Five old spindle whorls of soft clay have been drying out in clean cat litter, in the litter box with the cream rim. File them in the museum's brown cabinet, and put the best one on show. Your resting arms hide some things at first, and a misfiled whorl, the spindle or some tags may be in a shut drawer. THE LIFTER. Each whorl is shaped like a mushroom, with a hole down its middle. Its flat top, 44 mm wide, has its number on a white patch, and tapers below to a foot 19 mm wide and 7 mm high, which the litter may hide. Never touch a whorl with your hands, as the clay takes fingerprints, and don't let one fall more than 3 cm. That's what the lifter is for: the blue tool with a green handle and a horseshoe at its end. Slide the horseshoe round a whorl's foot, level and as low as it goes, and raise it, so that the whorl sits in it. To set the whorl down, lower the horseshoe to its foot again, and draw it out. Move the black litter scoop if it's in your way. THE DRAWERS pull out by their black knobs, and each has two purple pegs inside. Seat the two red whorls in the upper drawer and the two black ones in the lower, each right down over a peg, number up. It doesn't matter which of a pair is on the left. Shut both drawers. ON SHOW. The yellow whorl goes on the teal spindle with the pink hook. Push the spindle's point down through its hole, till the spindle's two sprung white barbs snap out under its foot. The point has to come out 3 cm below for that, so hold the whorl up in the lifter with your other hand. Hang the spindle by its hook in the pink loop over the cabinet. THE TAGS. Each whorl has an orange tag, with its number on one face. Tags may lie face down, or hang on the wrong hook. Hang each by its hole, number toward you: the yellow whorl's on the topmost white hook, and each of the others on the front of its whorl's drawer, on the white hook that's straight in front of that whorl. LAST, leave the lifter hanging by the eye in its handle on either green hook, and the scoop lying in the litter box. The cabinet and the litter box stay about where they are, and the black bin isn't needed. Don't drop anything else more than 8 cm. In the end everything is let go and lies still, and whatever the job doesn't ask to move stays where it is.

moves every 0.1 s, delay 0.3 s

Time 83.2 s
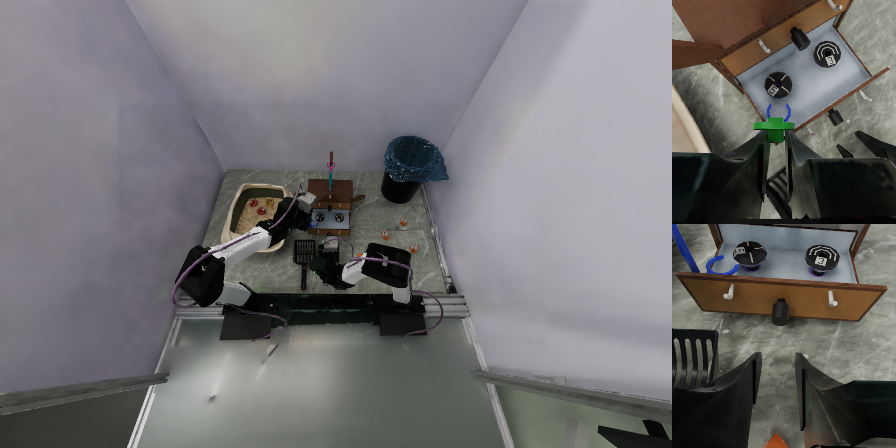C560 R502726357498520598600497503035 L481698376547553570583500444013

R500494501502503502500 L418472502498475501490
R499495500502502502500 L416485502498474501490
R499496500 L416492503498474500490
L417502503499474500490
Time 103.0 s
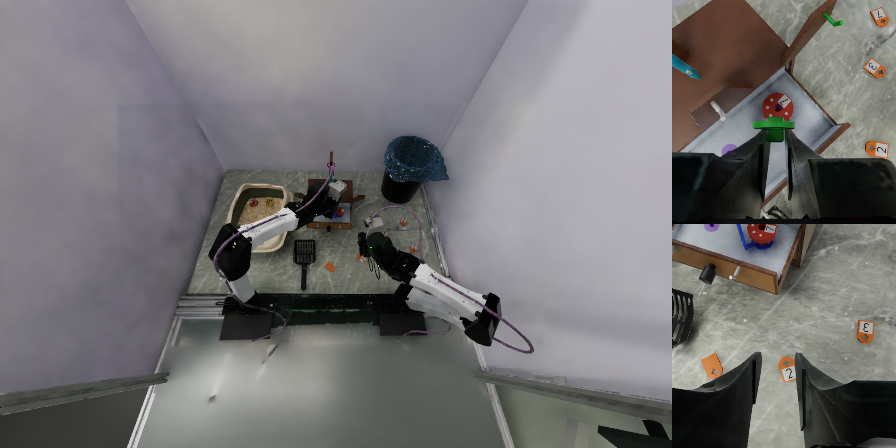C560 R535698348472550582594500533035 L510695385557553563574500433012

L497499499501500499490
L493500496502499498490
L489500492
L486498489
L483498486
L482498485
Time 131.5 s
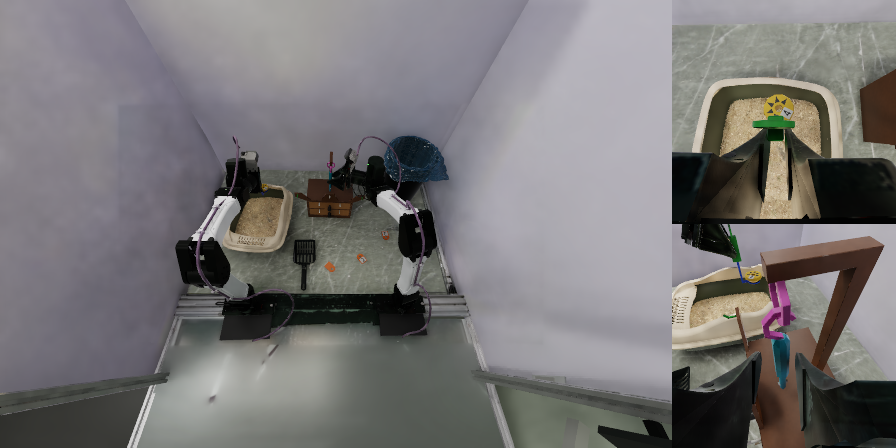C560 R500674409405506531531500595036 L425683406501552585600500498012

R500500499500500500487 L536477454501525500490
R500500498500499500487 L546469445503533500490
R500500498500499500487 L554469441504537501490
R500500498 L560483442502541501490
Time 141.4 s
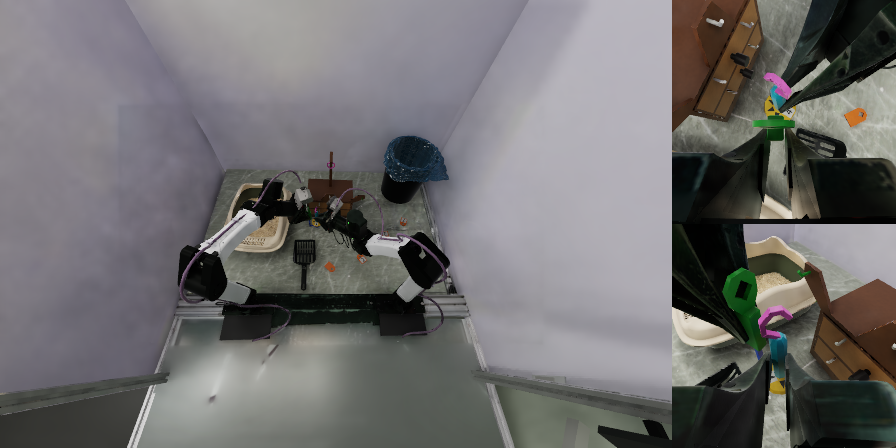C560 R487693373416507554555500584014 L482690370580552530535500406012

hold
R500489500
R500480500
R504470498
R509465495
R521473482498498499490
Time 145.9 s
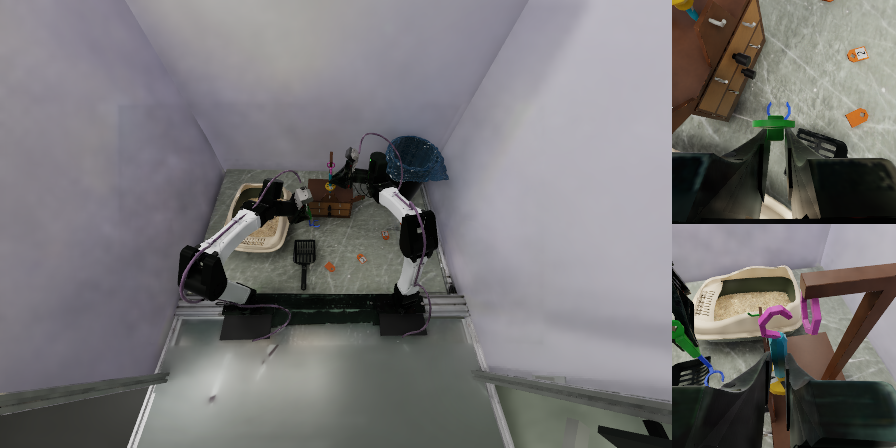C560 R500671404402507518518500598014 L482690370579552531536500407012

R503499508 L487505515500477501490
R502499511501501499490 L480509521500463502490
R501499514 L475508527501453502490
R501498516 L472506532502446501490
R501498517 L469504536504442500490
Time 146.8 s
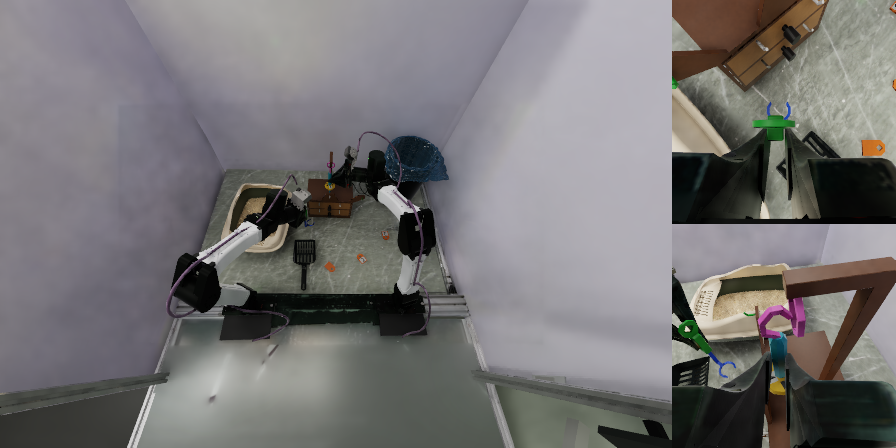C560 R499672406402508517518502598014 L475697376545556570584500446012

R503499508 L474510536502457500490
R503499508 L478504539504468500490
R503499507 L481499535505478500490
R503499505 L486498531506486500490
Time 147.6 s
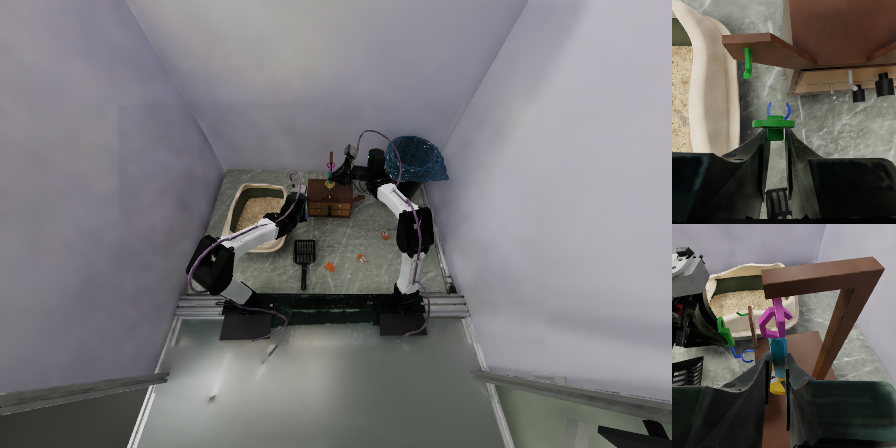C560 R500673409402508518518502598014 L470705387507557582600500491012

R500498499 L489489515505492501490
R500498499 L489490515504493501490
R500497499 L490492513504494501490
R500498499 L493496509502495501490
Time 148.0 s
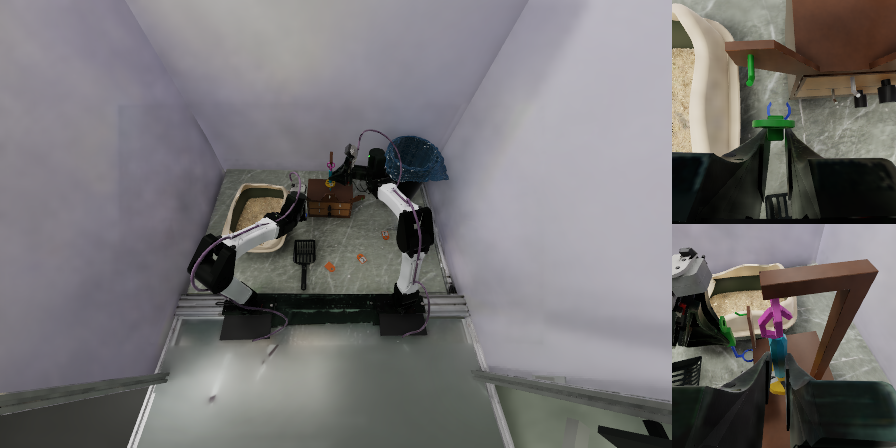C560 R500672409402508518518501598014 L469704388506556583600500493012

R500498499 L496500503
R500498499
R500498499
R500498499 L501500498
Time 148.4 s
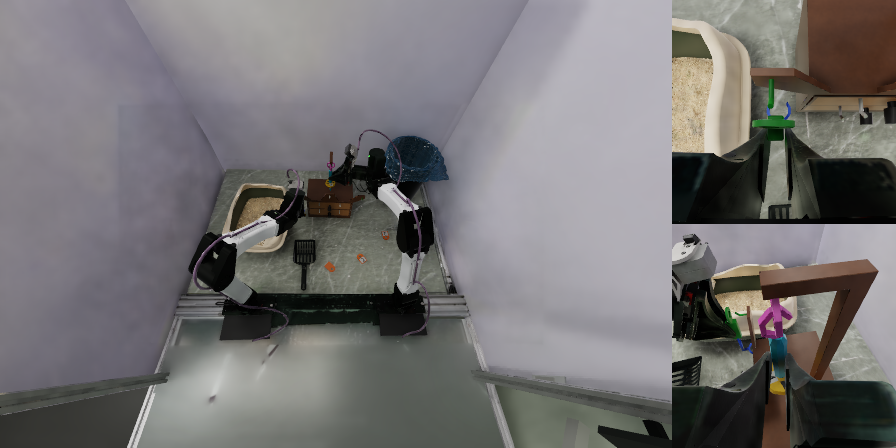C560 R500672409402508518518501598014 L467702391501553585600501499012

R500498499 L502500498
R500498499 L502501498
R500498499 L501501498
R500498499 L501501498
R500498499
R500498499 L501501499
hold
R500502499 L500500502500501500490
R500505500 L500500505501502499490
R500509500 L500500505
R500513500 L500500505
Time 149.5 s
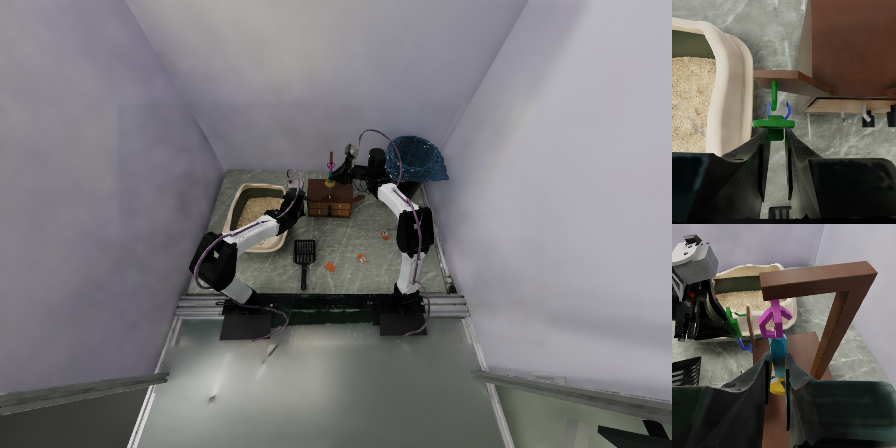C560 R500672409402508518518500598014 L467702391500553585600501500013

R500514499 L500500505
R500514499 L500500505
R500512500 L500500504
R500511499 L500501502
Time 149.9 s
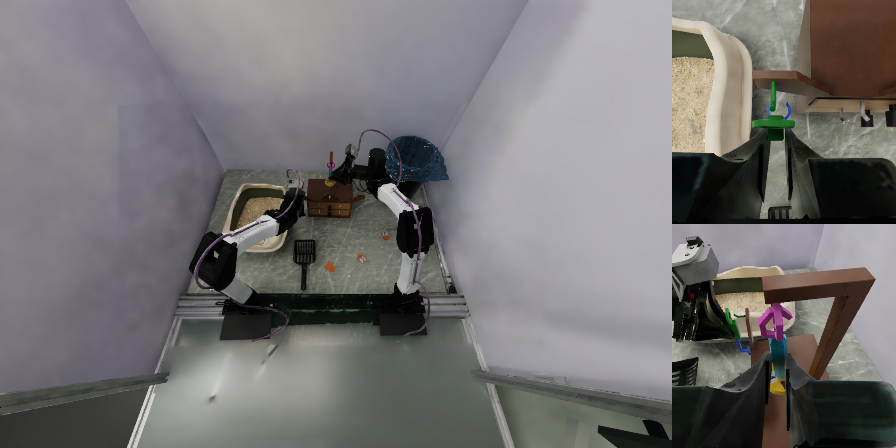C560 R500672409402507518518498598014 L467702392501553585600500499013

R500512499497500499490 L500500503
R500511499497500499490 L500500504
R500509500 L499502505
R500506501 L500502505
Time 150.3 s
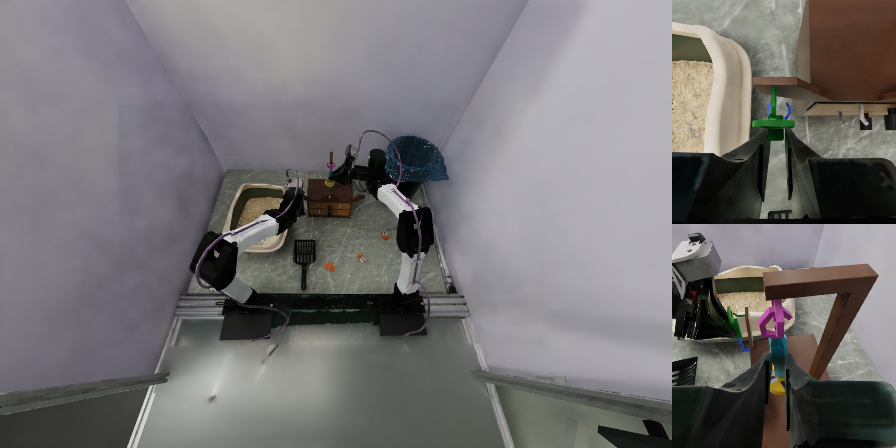C560 R500673409402507518518498598014 L467702393502552585600499498013

R500505501 L500500504
R500505501 L501497503
R500505501 L501496502
R500505501 L501497502
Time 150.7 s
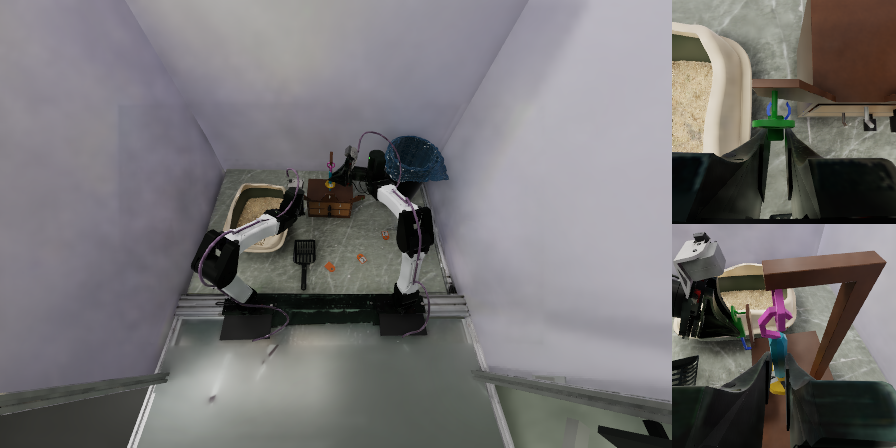C560 R500673409402507518518499598014 L466704394502553585600500498013

R500505501 L500497502
R500504500 L500497501
hold
hold
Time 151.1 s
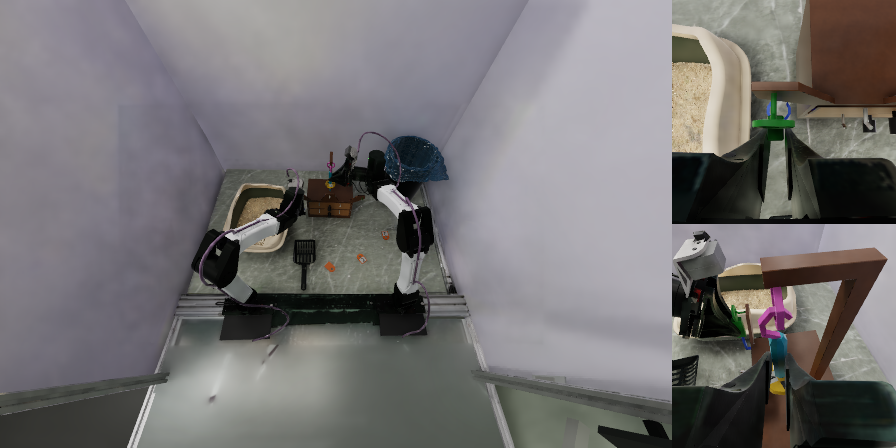C560 R500674409402508518518500598014 L467703394502552585600499498013

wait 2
R500501499500500500519 L499502502
R500501500500500500519 L499504505
R500501500500500500517 L499507506
L500509507
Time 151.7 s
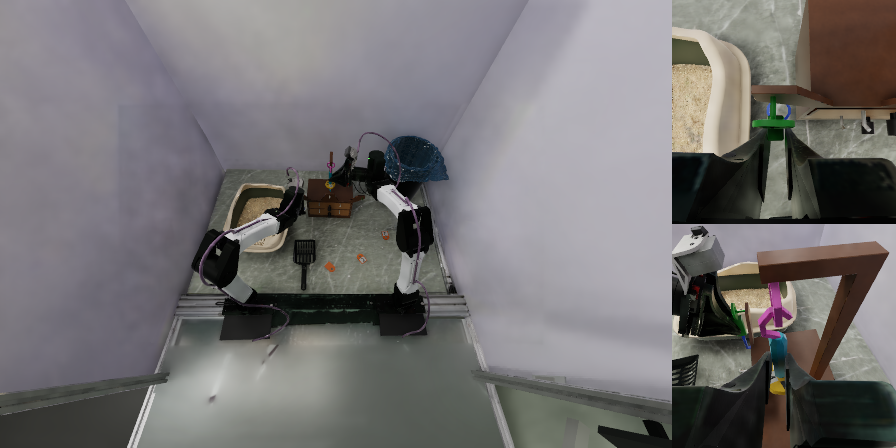C560 R500674409402508518518500598015 L467703394502552585600499498013

L501506505
L502503503
R509498499 L502500502
R517499497
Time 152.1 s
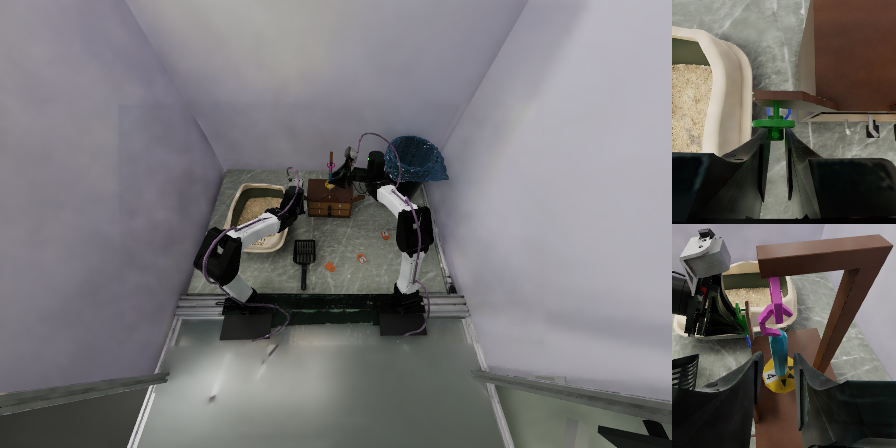C560 R500675409402508518518500598032 L466705396501553585600500499013

R530497494499500500500 L501500501500501500521
R539491490499500500500 L501500501500501500521
R535486473490502500506 L501500501500501500519
R527483455480503499506
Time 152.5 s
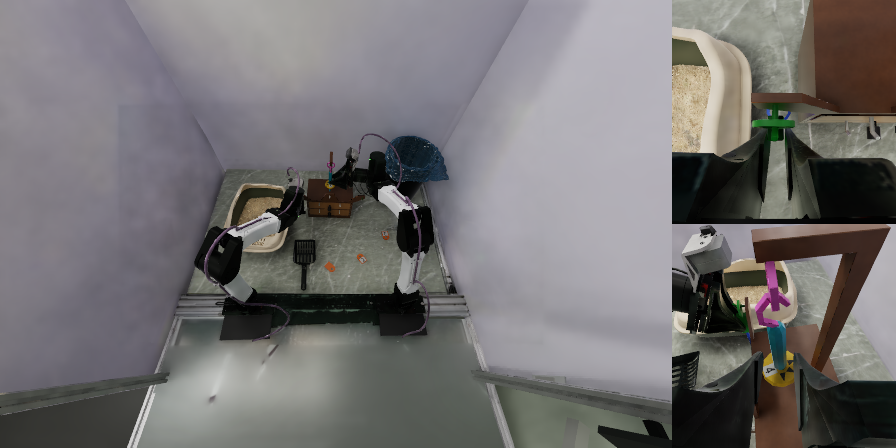C560 R504678409402509518519503598032 L466705396502553585600500498013

R509489435468505498505 L500502499
R497496427458507498500 L500502499
R492510427451511495506 L501500491
R489520430447514493506 L501499484
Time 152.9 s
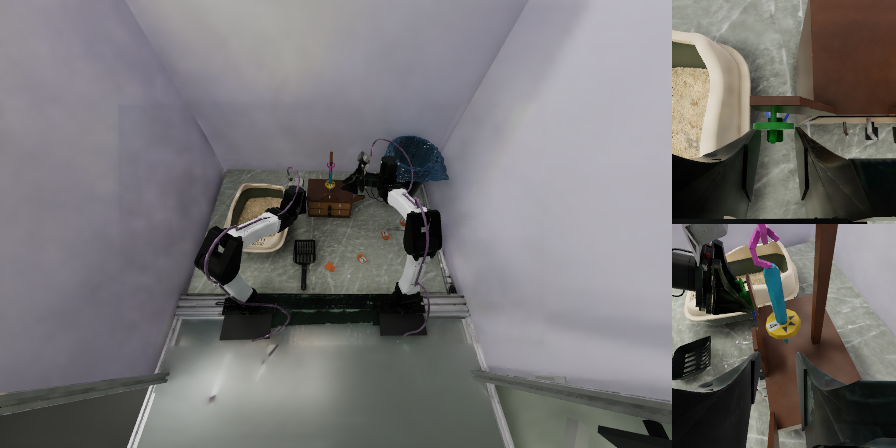C560 R514679402403514521523517596037 L467705397502552585600500497032

R489525434446517490510 L501498475
R492527437446520488507 L499497467
R494527441448523485510 L498495466
R495528444450525483507 L499495469
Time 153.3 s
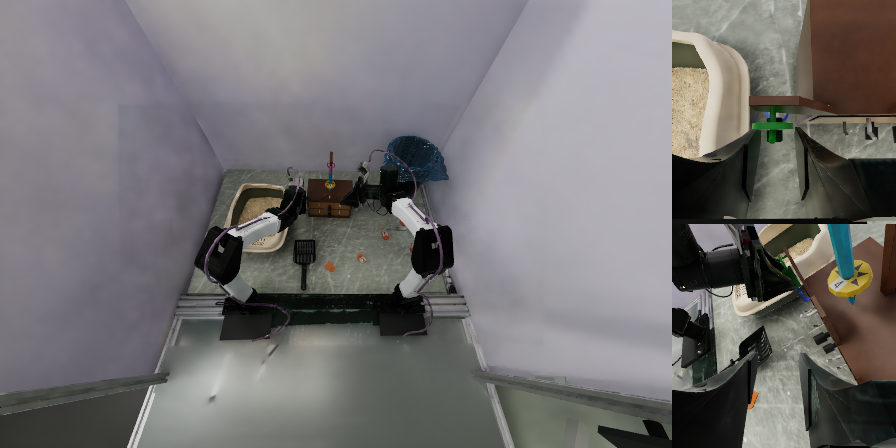C560 R512683381406529520533555577045 L466705396502552585600500497032

R496531447452527481510 L497500478
R497533449453529478507 L495506482497498501500
R498536452456531475510 L495509485496498501500
R498537455459532473506 L495508486497498501500
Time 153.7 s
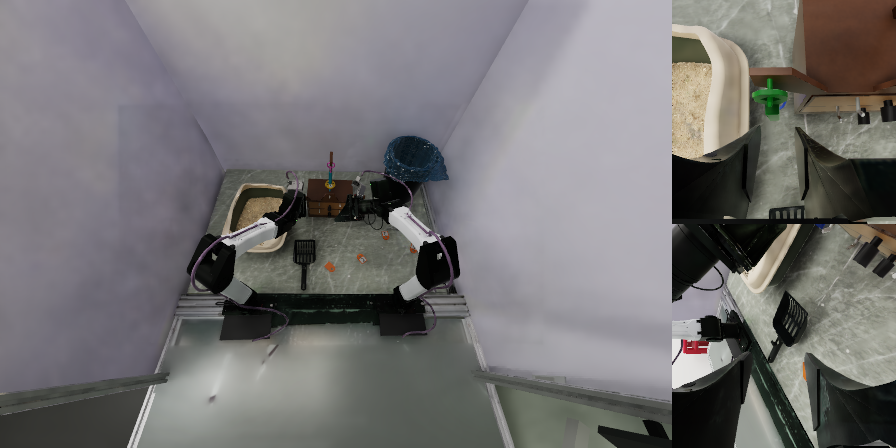C560 R509694362418555516557576531059 L467701390504550586600499496032

R499541458463535470509 L496507487497498501500
R500543462467536467506 L496507487497498500500
R500548467472538464505 L497505489
R501553470475538461500 L499502492
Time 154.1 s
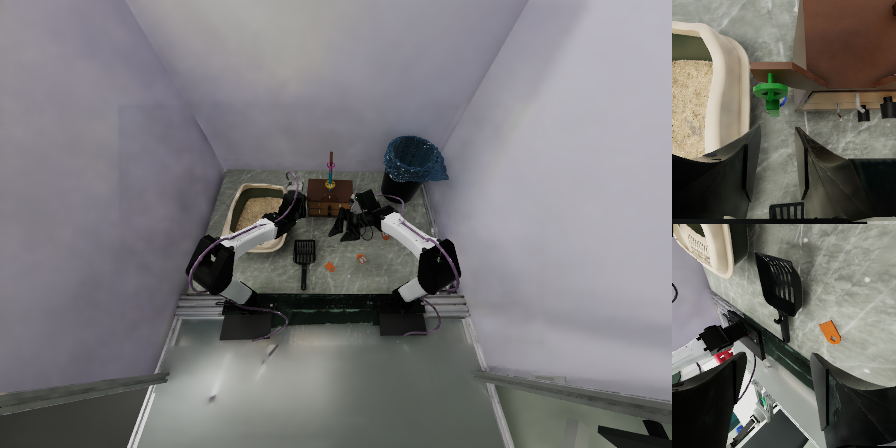C560 R507703349435576509575565492068 L467702389503551586600500496032

R501552477483535460500 L499500496
R500547483490531460500
R500533494497526467500
R502524499501523473500
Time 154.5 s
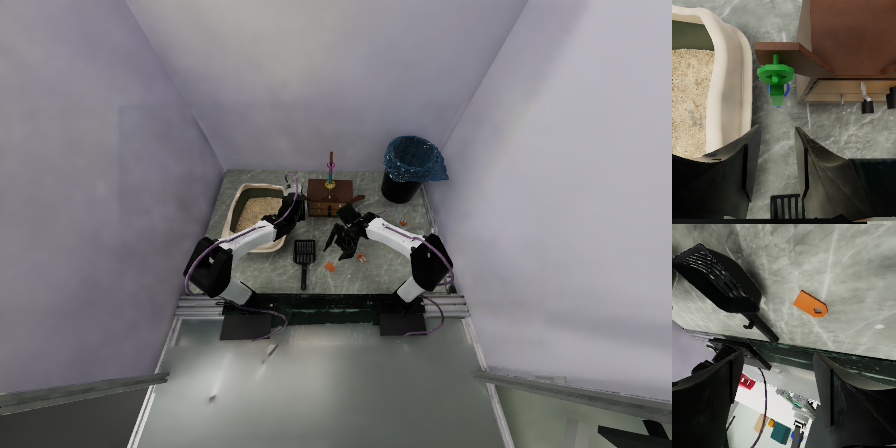C560 R505720336468595498585528456072 L466703387503553585600499498032

R506510503503517482500
R508501505504512488500
R506496505503508493500
R504495504503505495500
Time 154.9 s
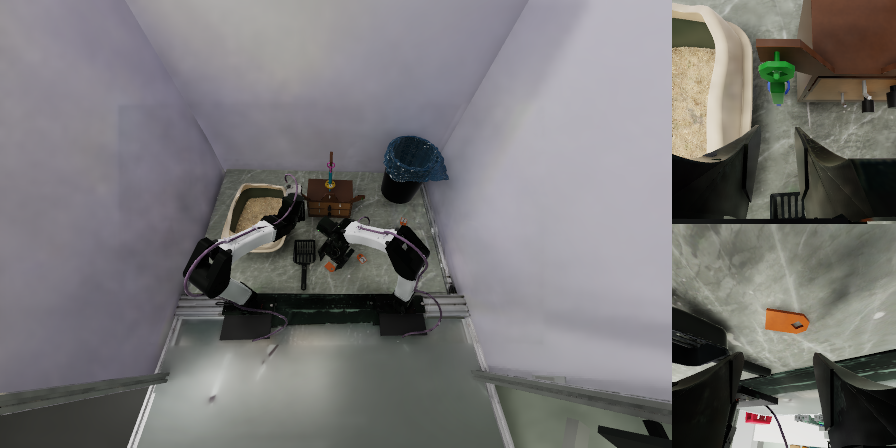C560 R503730333493600497580504441072 L466703386502553585600499498032

R503495503503503496500
R503495503503502496500
R502496503502502497500
R502497501501501498500
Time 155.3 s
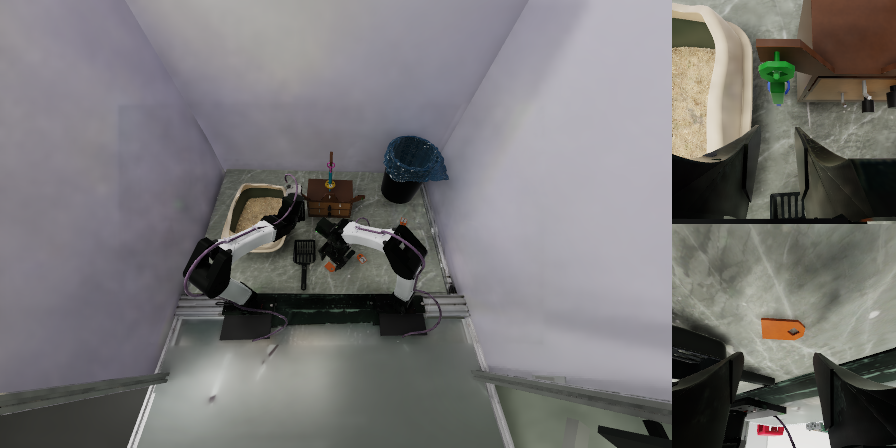C560 R504730334497600499577502436072 L466703386502553585600499498032

R502499499
R501500498
hold
hold
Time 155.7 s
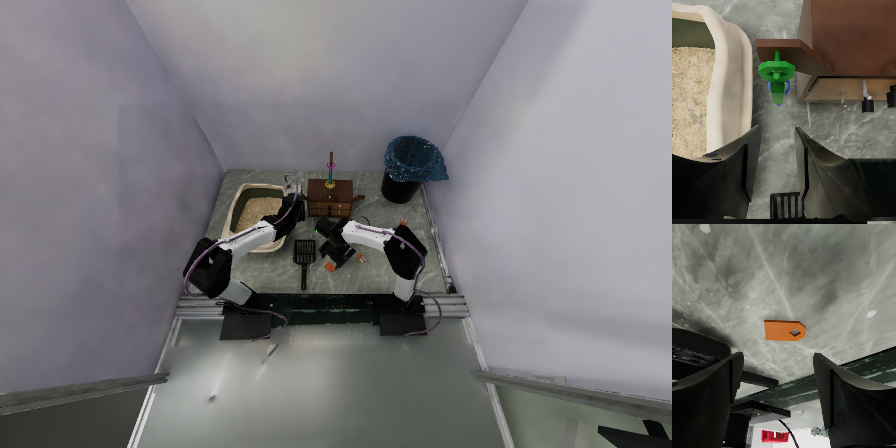C560 R505730335499600501576501435072 L466703386502553585600499498032

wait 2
R499508498500502500500
R499516495500504500500
R499521495500505500500
R501525495500504500500
R501524498500503500500
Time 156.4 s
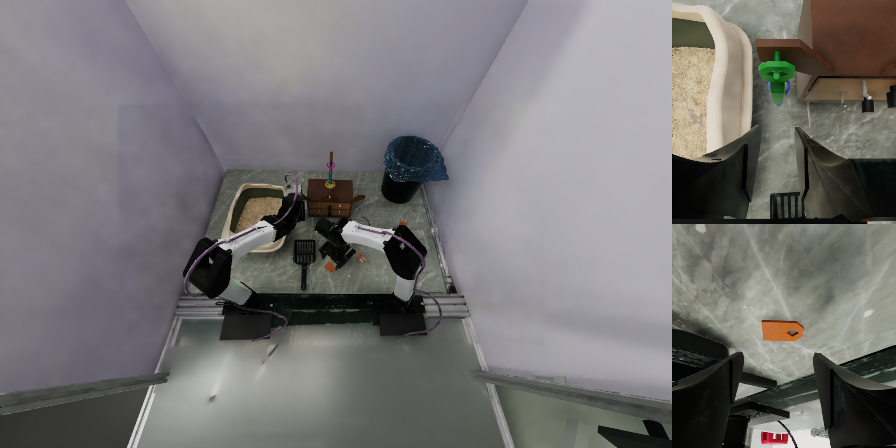C560 R505730335499600501576501435072 L466703386502553585600499498032

R500522501
R499520501
R500519501
R501515500
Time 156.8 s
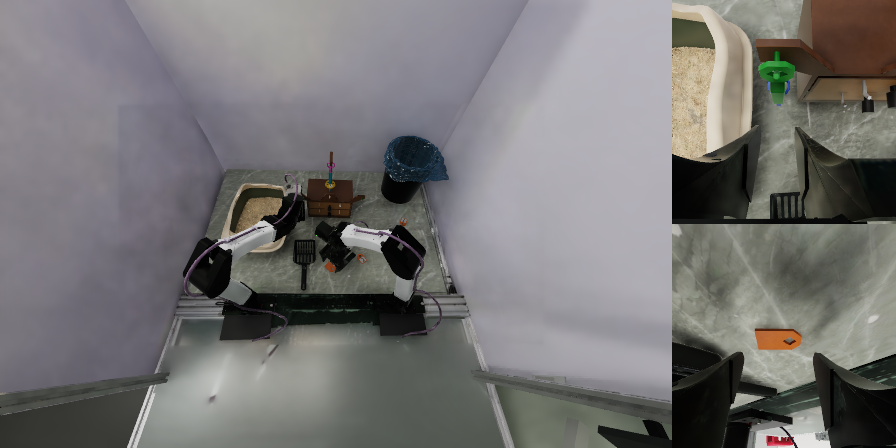C560 R505735333500600501574500432072 L466703386502553585600499498032

R502512499
R502509499
R503509499
R503509498
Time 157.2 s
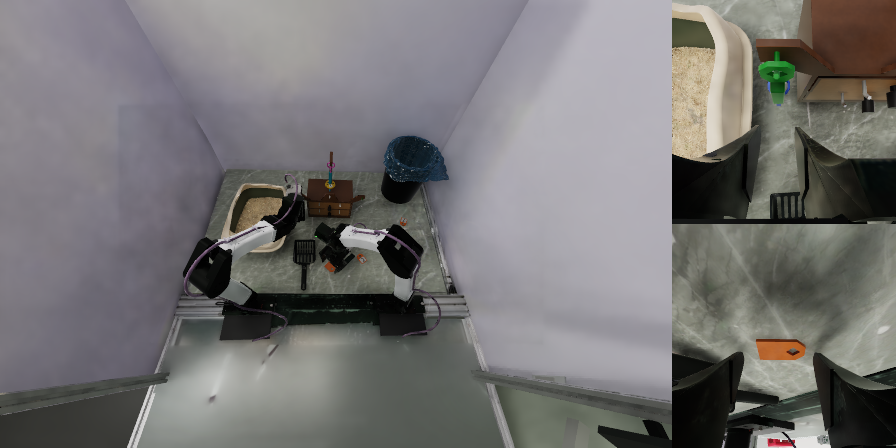C560 R504737334499600501574501432072 L466703386502553585600499498032

R503509498
R503508498
R502505499
R502504499
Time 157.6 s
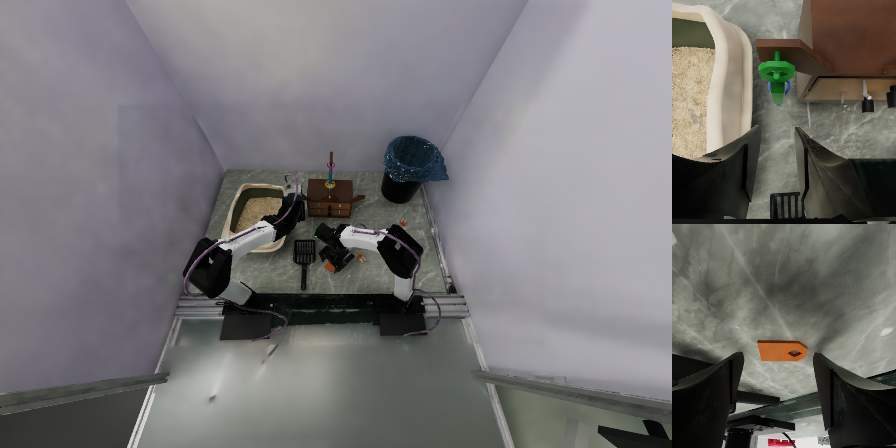C560 R505738334499600501573501432072 L466703386502553585600499498032

R503504498
R503504498
R503504498
R503504498
R503504498
R503504498
R503503498
R503504498
R503504498500501499463 L508498487501510493506
R503504498500501499463 L514496474501521486506
R501504500500500500473 L515489453505533479512
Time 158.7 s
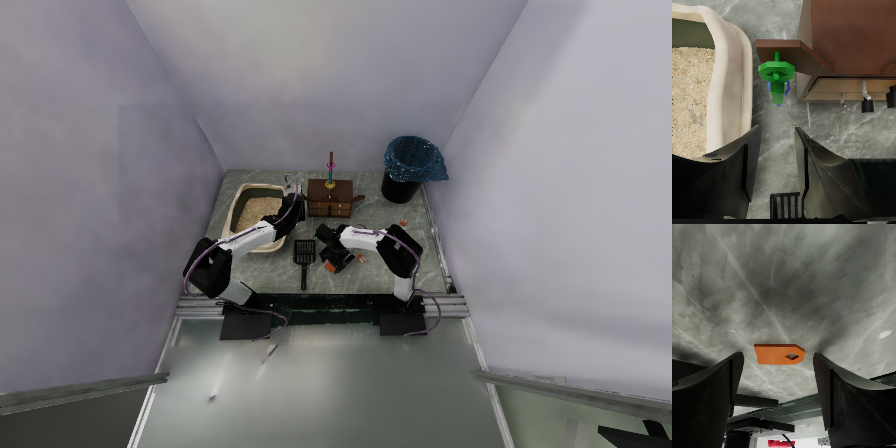C560 R505739333500600501573501432067 L466703386503553585600499497033

R501504500500500499490 L516474443511541474508
R501504500501500499490 L515467437518546474512
R501504500501500499490 L518466433522550476507
R501504500 L519470432526552481511
